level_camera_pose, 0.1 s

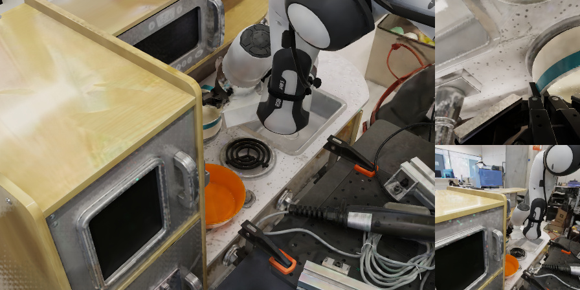R 5 854 980, -21 86 47, -92 -1 -40, 5. Camera 991, 0 71 70, 100 0 0
R501714495479586547408499460005

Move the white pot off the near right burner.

R501713495479586547408499461000
